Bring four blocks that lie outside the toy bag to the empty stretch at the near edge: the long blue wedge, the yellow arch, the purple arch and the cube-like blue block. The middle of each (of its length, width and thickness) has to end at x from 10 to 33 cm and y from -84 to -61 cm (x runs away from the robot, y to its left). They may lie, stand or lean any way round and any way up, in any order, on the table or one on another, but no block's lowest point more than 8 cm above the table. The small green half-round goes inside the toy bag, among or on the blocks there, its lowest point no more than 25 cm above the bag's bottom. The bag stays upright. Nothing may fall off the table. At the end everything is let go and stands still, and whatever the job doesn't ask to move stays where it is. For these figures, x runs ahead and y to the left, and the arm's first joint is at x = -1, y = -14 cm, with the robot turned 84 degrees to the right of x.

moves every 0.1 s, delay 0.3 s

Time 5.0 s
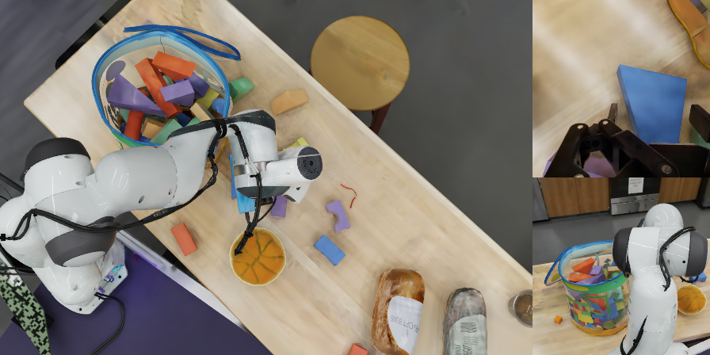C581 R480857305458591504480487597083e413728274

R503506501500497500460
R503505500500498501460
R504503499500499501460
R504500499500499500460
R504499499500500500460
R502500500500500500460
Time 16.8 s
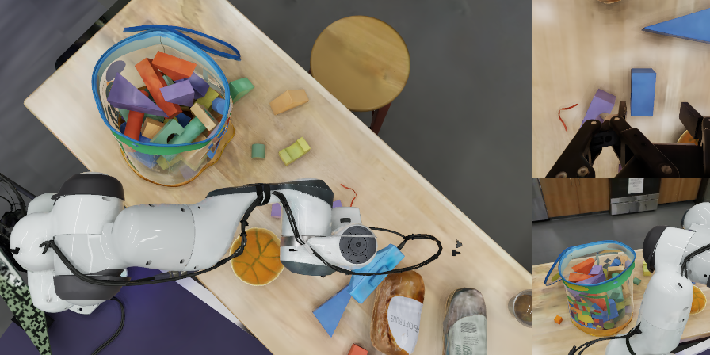C581 R535836258500600500432500427065e423731259

R502501500
R502501499
R502501499
R502501500
R502501500
R502501499
R502501499
R502501500
R502501500
R502501500
R503507499500500500507
R504513499500500500507
R504529499500500500507
R504542499
R502547499
R500546499
R498537500
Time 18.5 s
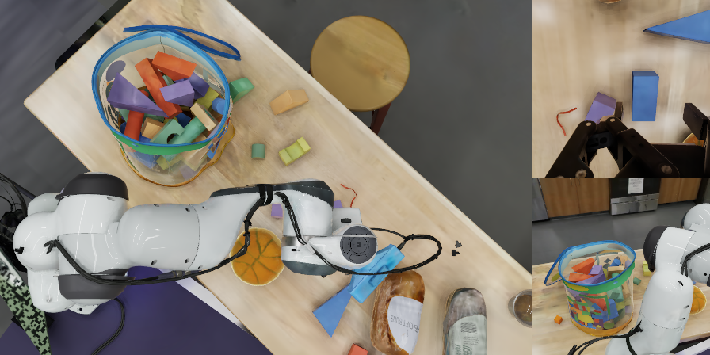C581 R537842258500600500432500427072e425733259

R497527500
R496516501
R496509501
R496503501
R495500502
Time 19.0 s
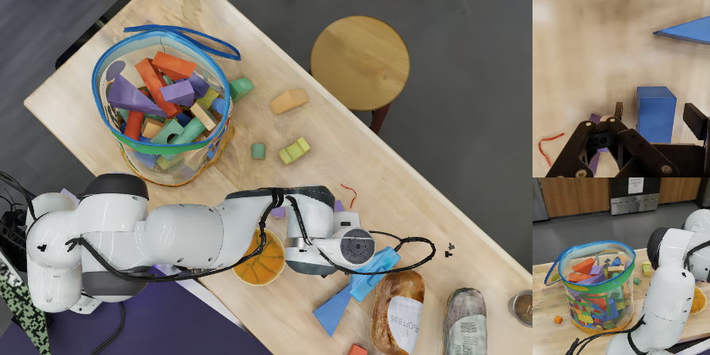C581 R538857258499600499432499427072e431737260

R495500502
R495500502
R495500502
R495500502
R495499501501499500460
R496498501500499500460
R496497501500500500460
R497496501500500500460
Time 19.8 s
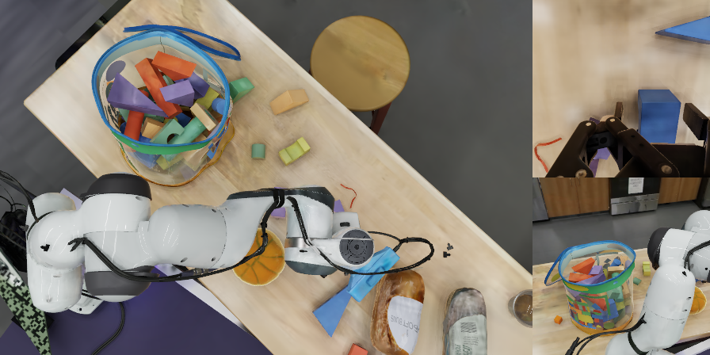C581 R537859258499600500432499427063e432738260

R497496500500500500460
R497497500500500500469
R498493499500500500469
R498490499500500500469
R499480500
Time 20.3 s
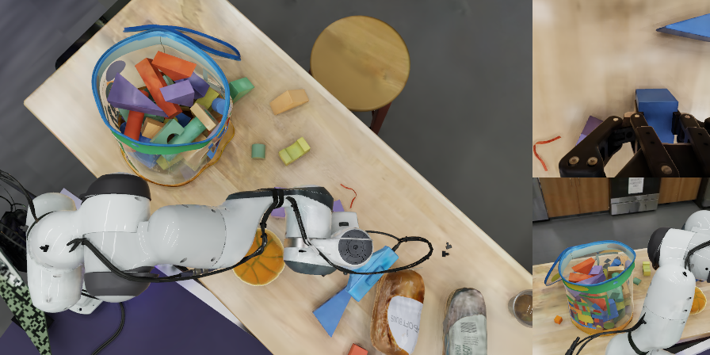C581 R537858258499600500432500426031e432737260

R499470500
R498461500
R498454499
R499460498
R501469497
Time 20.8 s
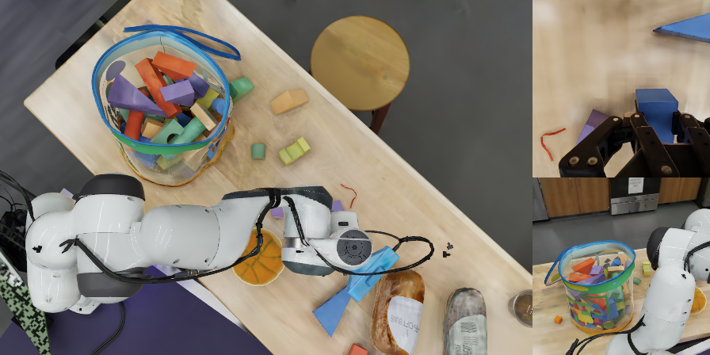C581 R537850258501600501432501427031e428734260

R502483496
R503494496
R503500496497500502490
R503501496497500502490
R504501496
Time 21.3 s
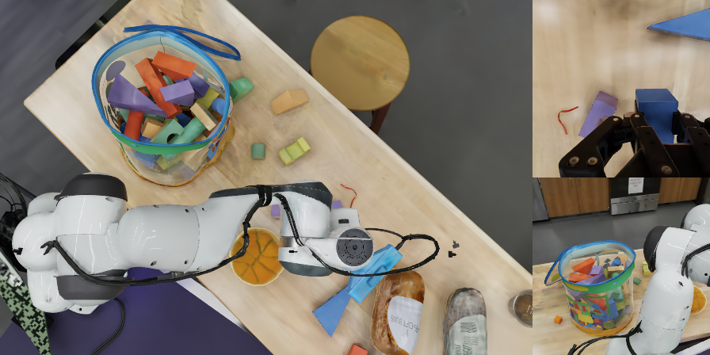C581 R536840259501600502432502427031e423731259

R505501496
R506503497
R505504498
R504504499
R502503499
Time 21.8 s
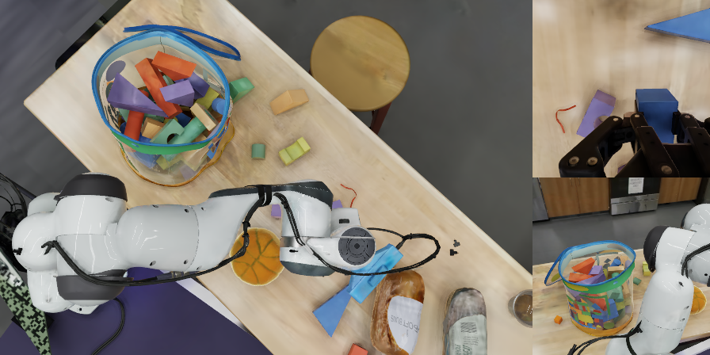C581 R536839258500600500433500426031e424732259

R500500500
hold
R499498501
R498498501
R498498501
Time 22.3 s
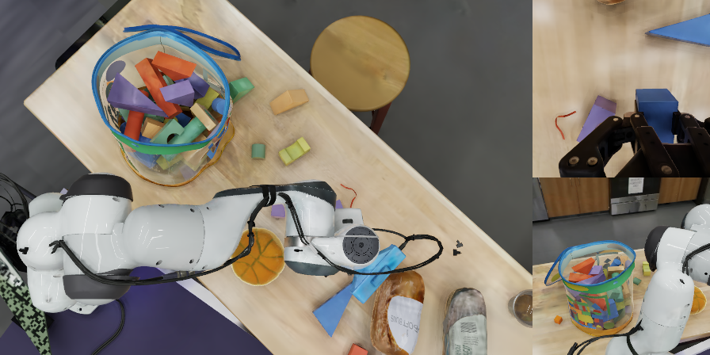C581 R537841258499600499432499427031e425733259

R498498501
R498498501
R498498500
R498498500
R498498500
R498498500
R498498500
R498499500
R498499500
R498500500
R498500500
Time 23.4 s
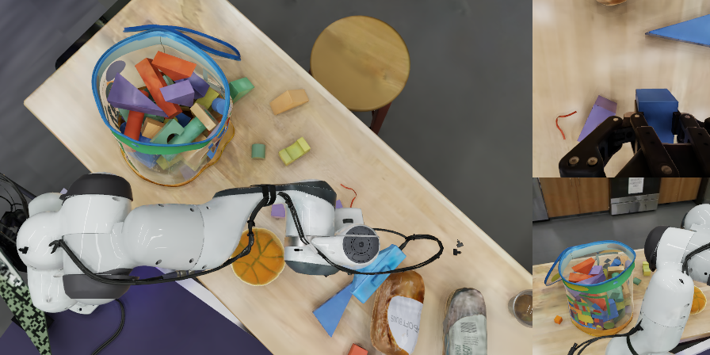C581 R537840258500600499432499427031e425733259

R498501500
R498501500
R496502494501501500490
R494503488501502500490
R488506470501506499490
R482508455501510499490
R479515446501513499490
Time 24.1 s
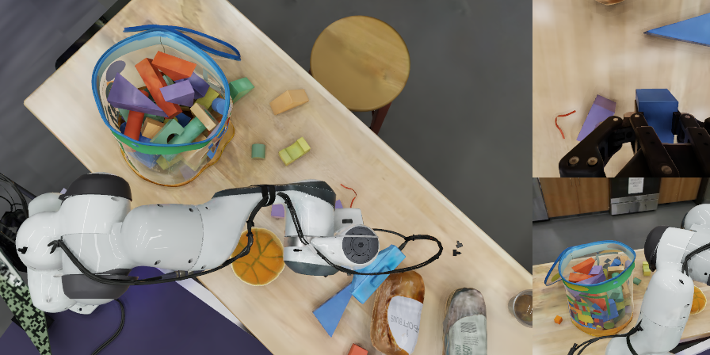C581 R536841256499600499431498427031e424732258

R478520444501514498490
R485529462502511498490
R493535481502507498490
R500534498502504498490
R506533506503503497490
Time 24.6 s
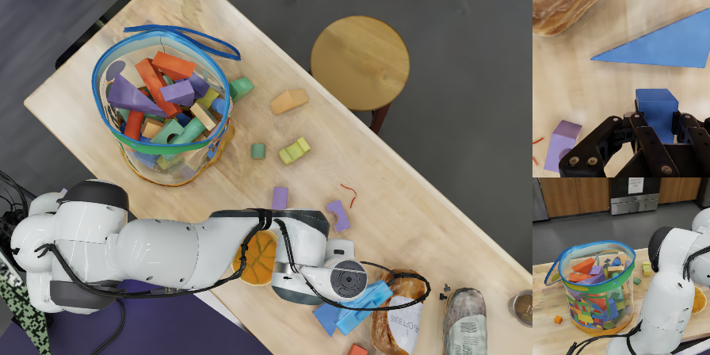C581 R529846237498600498423497437031e423731256

R510527507503502498490
R511523505503502498490
R511516504502501498490
R512511504502501498490
R511509504503501498490
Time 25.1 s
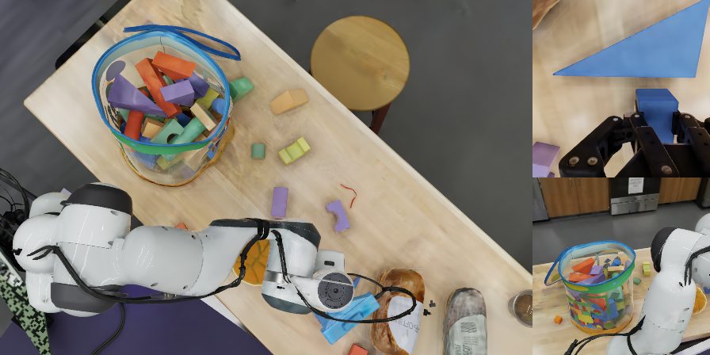C581 R526855236498600498421497438031e424731255

R511508504503501498490
R511508504503501498490
R511508504503501498490
R510508503502501498525
R508506501501500499525
R506503499501500499525
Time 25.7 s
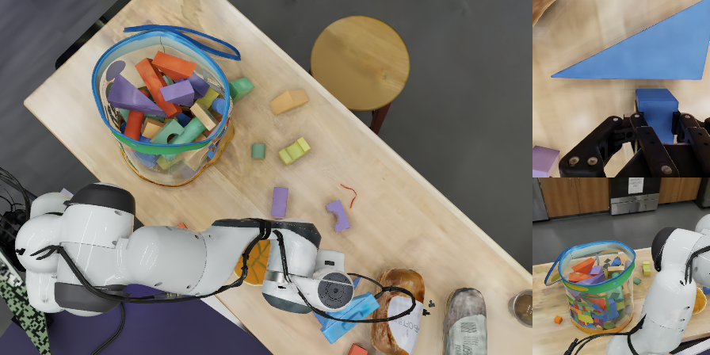C581 R526856236499600499421498439031e425732255

R505500498501499500517
R503498498500499500505
R501498499
R499499501
R497499501
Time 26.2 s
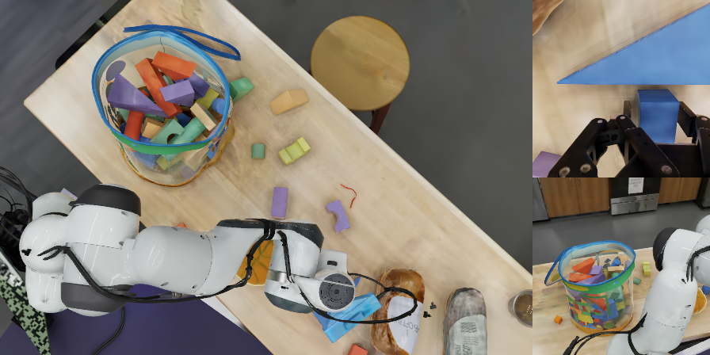C581 R529858236500600500420500440056e427733255

R497500501
R497500500
R497500500
R498499500
hold
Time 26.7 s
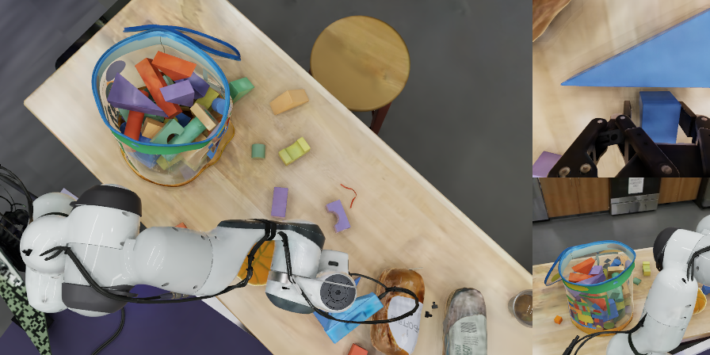C581 R529858237500600500420500439056e427734255

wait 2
R499491500
R499483500
R500461501500501500500
R499441503
R504433522499506499525
R508433540499510499525
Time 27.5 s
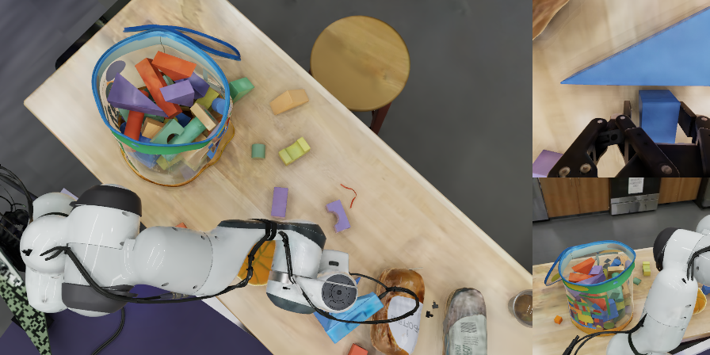C581 R529856237499600500421500439056e426733255

R513450565498514499525
R518468581497516500512
R522485586497517500500
R524495584497517501500
R524504566497514501500
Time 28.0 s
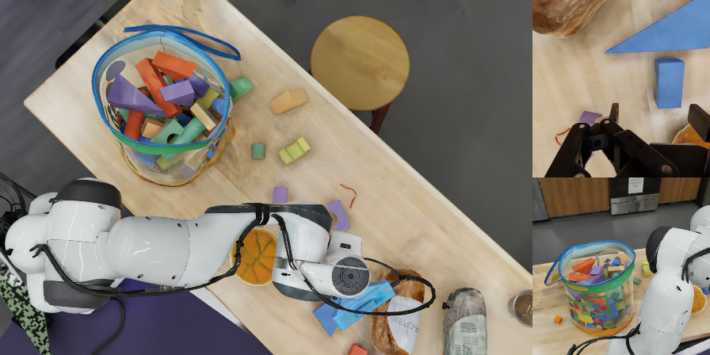C581 R533834254500600503415502447081e421730258

R524511550497512501500
R520516526497509500500
R515518510497507500500
R511513500497505500500
R508507497497504499500
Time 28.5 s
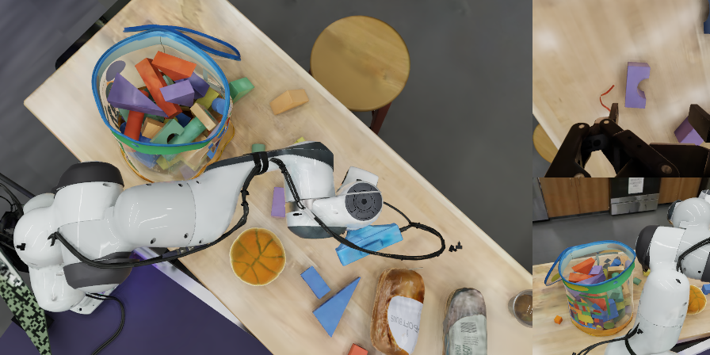C581 R539834282499600503408500460081e424733265

R507502497497504499500
R507500496497504498500
R506500496497504498500
R506501496497503499500
R505501498498502499500
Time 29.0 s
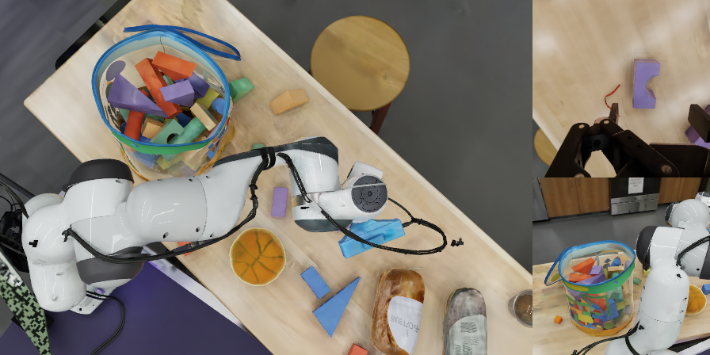C581 R540836283498600502408499462081e427735266

R504502499
R503502500
R502502500
hold
hold
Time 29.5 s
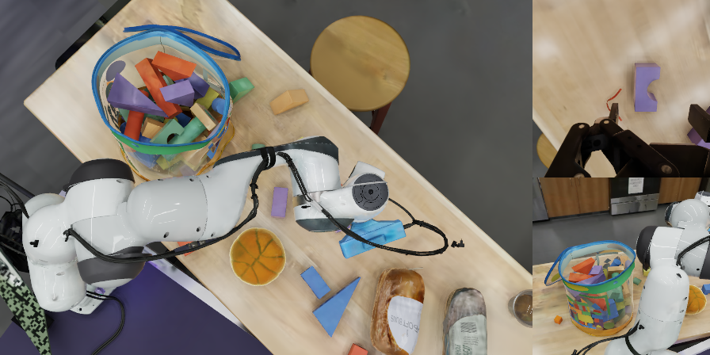C581 R541836282499600500407499464081e428735266

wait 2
R499506501
R498512501
R497528501500499500500
R496543501500498500500
R495549500
R494548500
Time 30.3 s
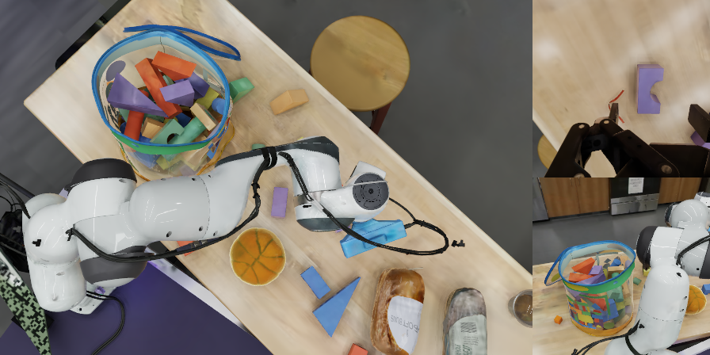C581 R542840282500600500407500464081e430737267

R494538500
R495528500
R495517500
R495510500
R495504500
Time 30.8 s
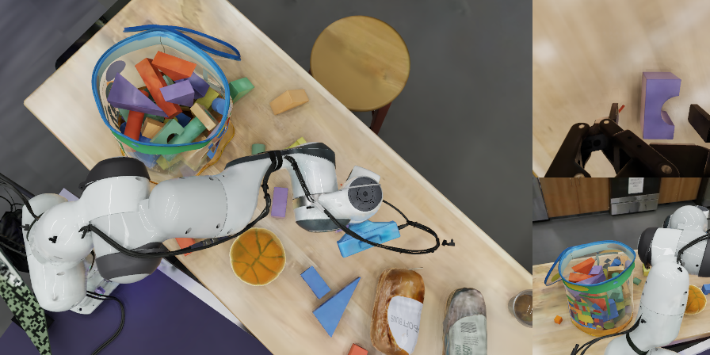C581 R542855282500600498407499464081e434740268

R494501500
R494500500
R494500500
R494500499
R494500499
R495499499502499500460
R495498500502499500460
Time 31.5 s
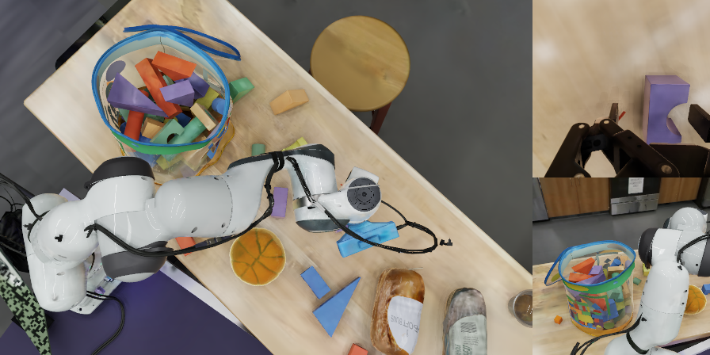C581 R542858282500600498407499463081e435741268

R496497500502499500460
R497496501502500500460
R497496501502500500460
R498497502501501500461
R499499501501500500476
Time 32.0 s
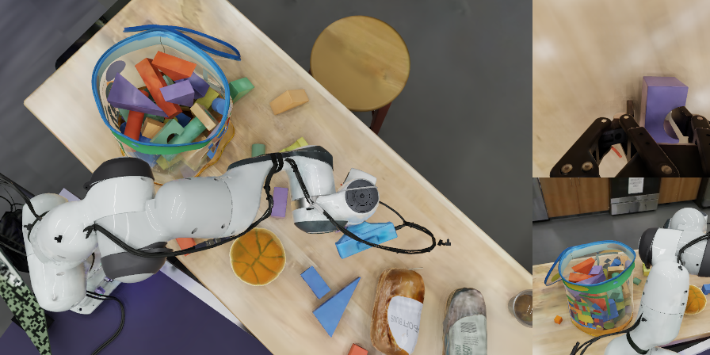C581 R541859282500600499408500462040e435741268

R500501501500500500485
R501501501500500500485
R501501500500500500485
R501497500
R501493500
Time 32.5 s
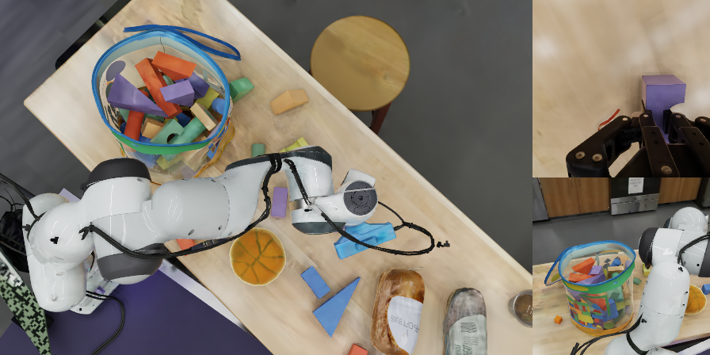C581 R540857282500600500407500462015e433740267

R501481500
R501470500
R500459500
R499452499
R500458499
R500467498
R501482497
R502493496
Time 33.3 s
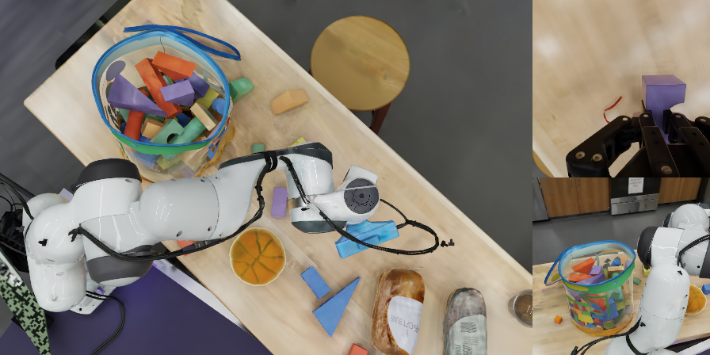C581 R540843283501600502408502462015e429736266

R502499496498501502490
R503500496498501502490
R503500496498501502490
R503500497498501502490
R504500497
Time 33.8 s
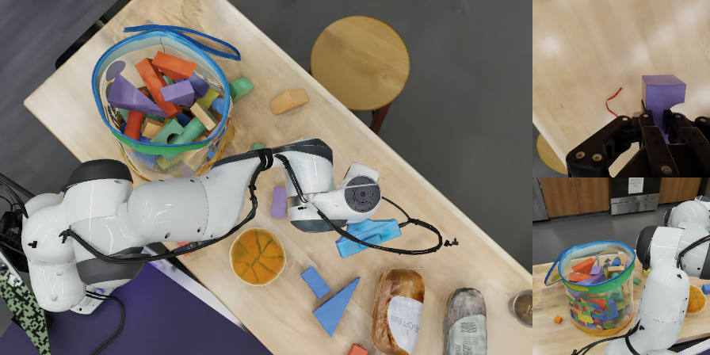C581 R540840283501600502408502462015e427735266

R505501497
R505503498
R505504498
R503504498
R502502499
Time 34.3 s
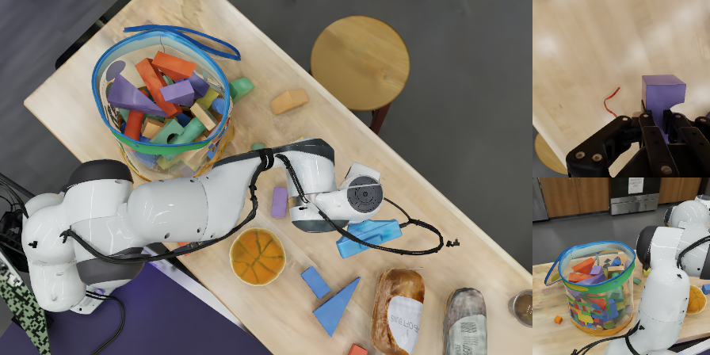C581 R540839283500600502407500462015e428735266

hold
hold
R499498500
R498499501
R498499501
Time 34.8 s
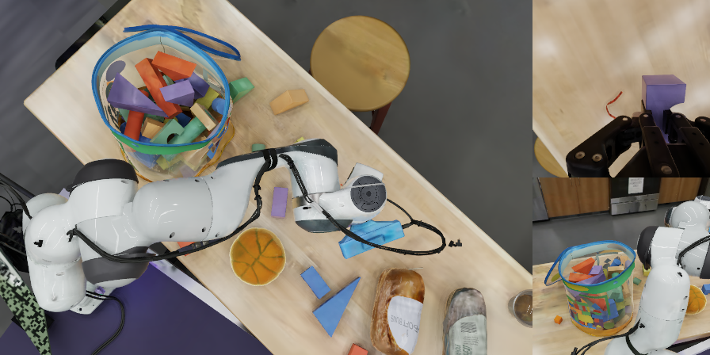C581 R541841282500600500407500463015e429736266

R498499501
R498499501
R498499500
R498499499
R498499499
R498499499
R498499499
R498499500
R495499494500502500490
R493499489500505500490
R484496472500512500490
R476493458500518500490
R468488442501525499490
R462484433501530499490
R459482429502534498490
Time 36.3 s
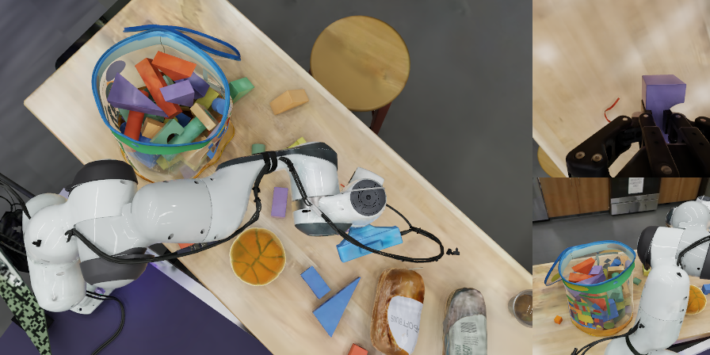C581 R538840274498600499403498475015e426734264

R459482430502536497490
R459484432502537497490
R461486434501538497490
R462490434501538497490
R463493433500538497490
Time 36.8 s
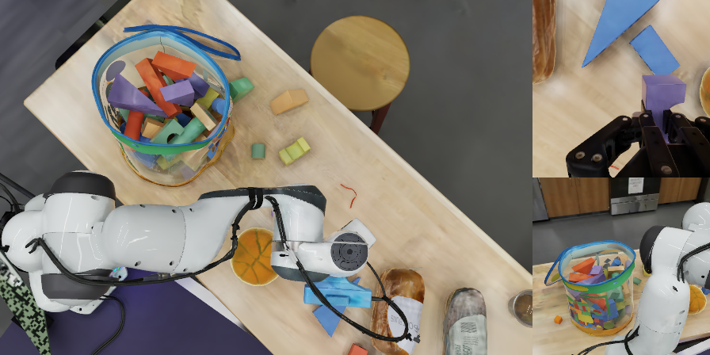C581 R526835248498600499401498515015e416728258

R464504434500537497490
R466514435500536497490
R473533448500532497490
R480549461500529497490
R490554480500520497490
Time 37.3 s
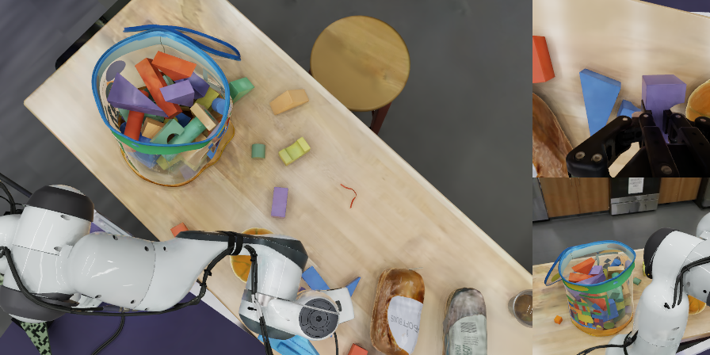C581 R511834218498600500423498564015e408724252

R499555493501513498490
R506547500501507498490
R510539501501505498490
R511528501501503497490
R510520501502502497490
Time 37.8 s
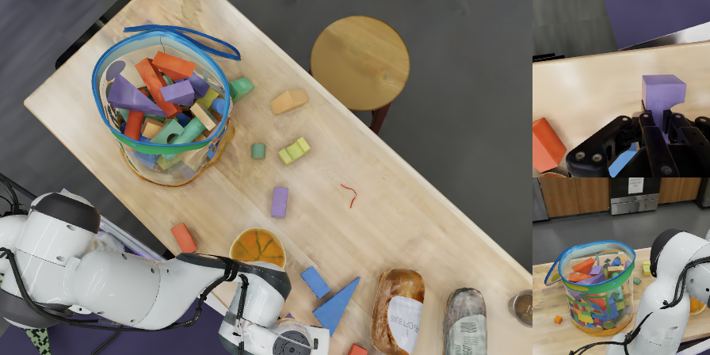C581 R505850211498600499437500578015e410725250

R509512501502502497490
R508507501502502497490
R509504501502501497490
R509504501502501497490
R509504501502501497490
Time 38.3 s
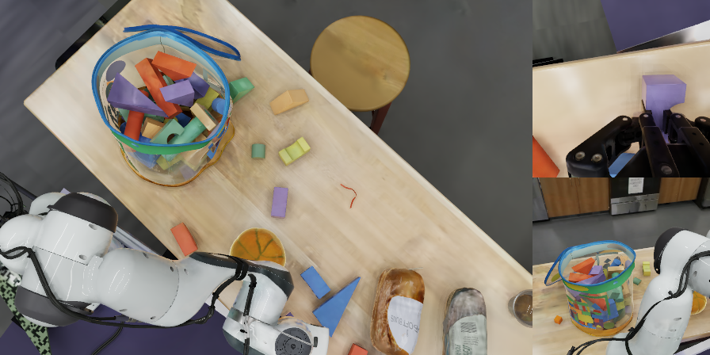C581 R505856211497600498439500579015e415727250

R509504501502501497490
R507504500501500498540
R504504498501499499540
R503503498501499499540
R502501498500499500531
R502500498500499500519
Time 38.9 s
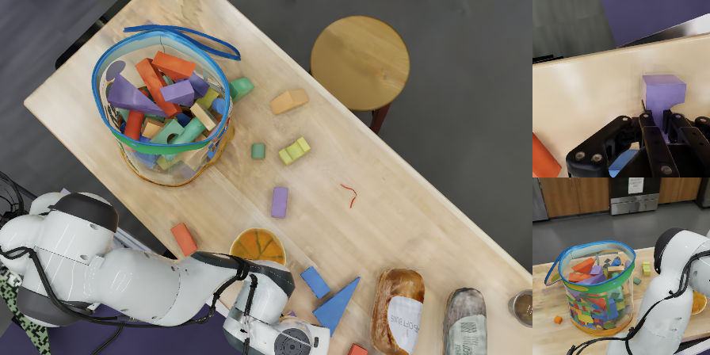C581 R507857212500600500440500580032e416727250

R502499500500499500507
hold
hold
hold
hold
